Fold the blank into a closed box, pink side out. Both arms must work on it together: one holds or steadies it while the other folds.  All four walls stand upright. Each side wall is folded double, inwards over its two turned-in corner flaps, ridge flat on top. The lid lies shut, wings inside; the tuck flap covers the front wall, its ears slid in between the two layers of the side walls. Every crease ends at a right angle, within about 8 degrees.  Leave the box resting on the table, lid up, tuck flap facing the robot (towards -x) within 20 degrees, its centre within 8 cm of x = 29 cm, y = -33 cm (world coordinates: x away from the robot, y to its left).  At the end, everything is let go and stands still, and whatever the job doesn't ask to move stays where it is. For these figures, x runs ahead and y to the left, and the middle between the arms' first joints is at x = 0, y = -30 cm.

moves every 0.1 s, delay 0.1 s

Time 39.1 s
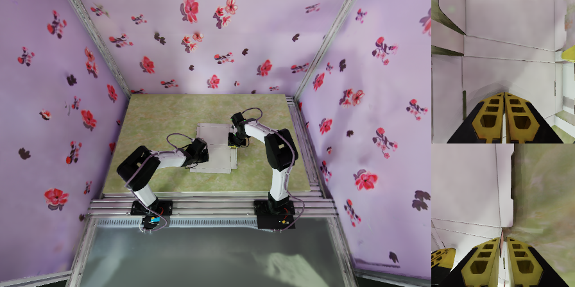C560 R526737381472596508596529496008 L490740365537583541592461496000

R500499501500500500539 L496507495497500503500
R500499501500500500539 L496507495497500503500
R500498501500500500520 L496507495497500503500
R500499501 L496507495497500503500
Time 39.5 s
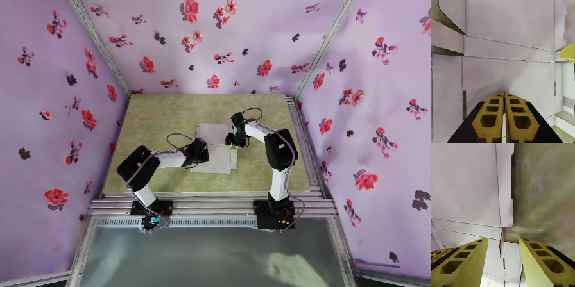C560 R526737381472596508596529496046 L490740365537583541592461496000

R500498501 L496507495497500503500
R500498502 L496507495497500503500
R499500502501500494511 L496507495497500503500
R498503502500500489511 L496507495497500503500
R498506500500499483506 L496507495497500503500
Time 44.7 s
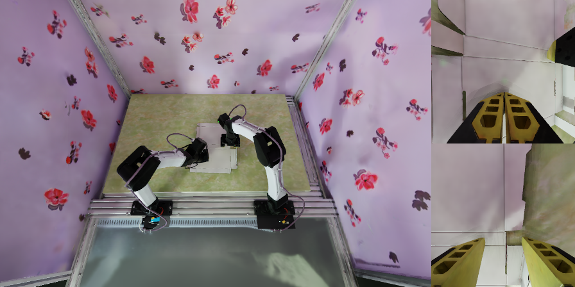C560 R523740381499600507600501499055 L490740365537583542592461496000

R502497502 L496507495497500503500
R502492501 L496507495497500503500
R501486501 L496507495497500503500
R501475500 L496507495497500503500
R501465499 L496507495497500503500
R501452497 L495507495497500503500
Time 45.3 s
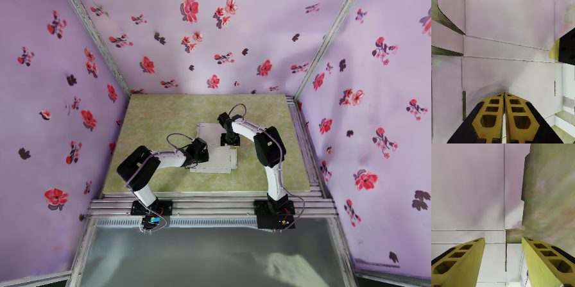C560 R523738381500600506600500499055 L490740365537583542592461496000

R502441495 L496507495497500503500
R503447495 L496507495497500503500
R504459494 L496507495497500503500
R506477507504502503513 L496507495497500503500
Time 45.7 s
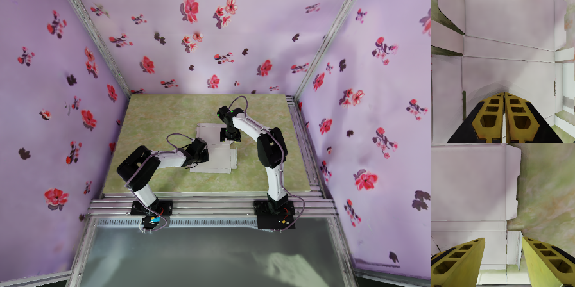C560 R523726382499600508600501500055 L490740365537583542592461496000

R506486523507503506513 L496507495497500503500
R503488531510502508506 L496507495497500503500
R501488544513503510500 L496507495497500503500
R496489551516502512500 L496507495497500503500
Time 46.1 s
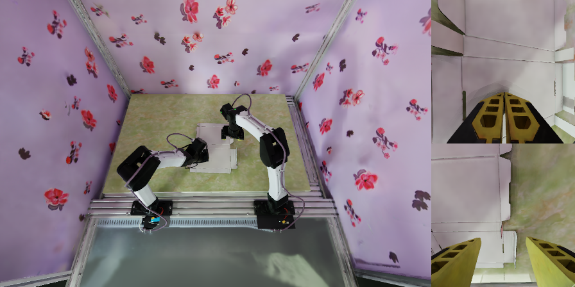C560 R526724386498600510600502497067 L490740365537583542592461496000

R492491550516501512500 L496507495497500503500
R492496552515501513500 L496507495497500503500
R493499554515501513500 L496507495497500503500
R492499551514501512500 L495507495497500503500
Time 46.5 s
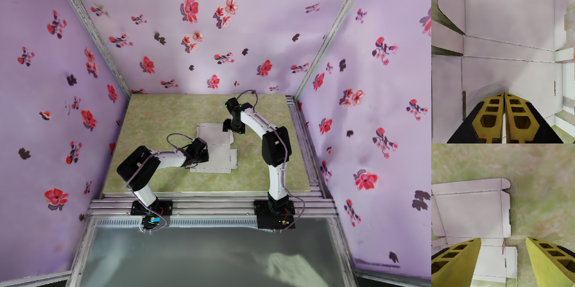C560 R527722398489597521599512495067 L490740365537583542592461496000

R493497554515501513500 L496507495497500503500
R491495556517501513500 L496507495497500503500
R491495553516501513500 L496507495497500503500
R492506540513500510500 L496507495497500503500
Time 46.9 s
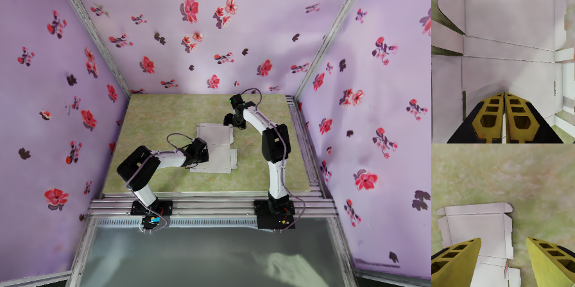C560 R527724410481593531598521494067 L490740365537583542592461496000

R491514527510499507500 L496507495497500503500
R491520518508499505500 L496507495497500503500
R493525511505499504500 L496507495497500503500
R494525509504499503500 L496507495497500503500
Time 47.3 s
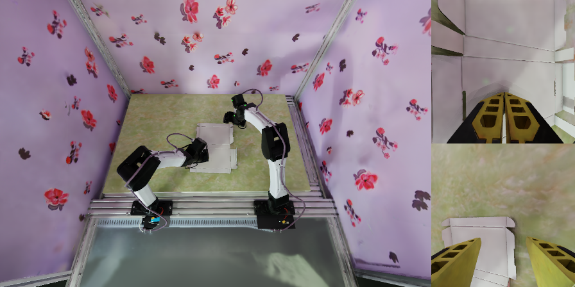C560 R527727416477590537596526495067 L490740365537583542592461496000

R494520510504499503500 L496507495497500503500
R494515510504499503500 L496507495497500503500
R495513509504499503500 L496507495497500503500
R495513508503499503500 L496507495497500503500
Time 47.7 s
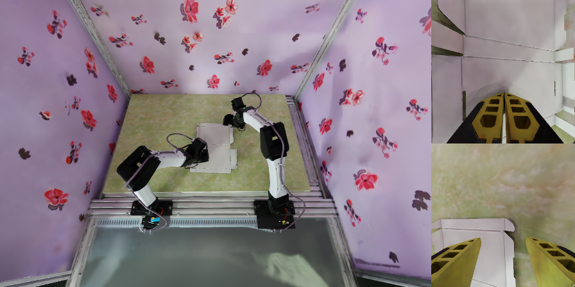C560 R526732416477590538596527496067 L490740365537583542592461496000

R496515506503499502500 L496507495497500503500
R496516506503500502500 L496507495497500503500
R497514506503500502500 L496507495497500503500
R496510507503500502500 L496507495497500503500
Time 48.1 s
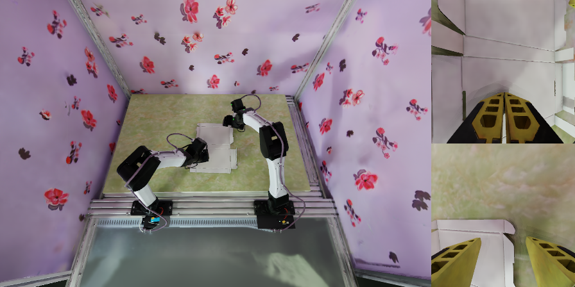C560 R526735416476590538596527496067 L490740365537583542592461496000

R496507507503500502500 L496507495497500503500
R496506506503500502500 L496507495497500503500
R497506506503500502500 L496507495497500503500
R497506506502500502500 L496507495497500503500
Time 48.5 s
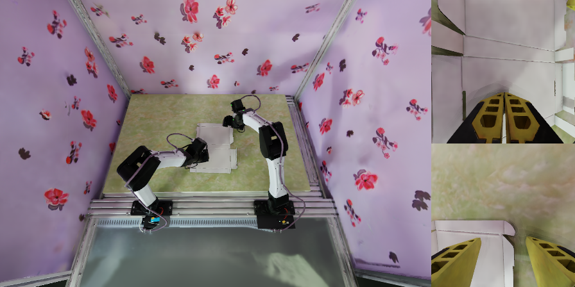C560 R526736417476589538596527496067 L490740365537583542592461496000

R497505504 L496507495497500503500
R498503503 L495507495497500503500
R498500502 L496507495497500503500
L496507495497500503500
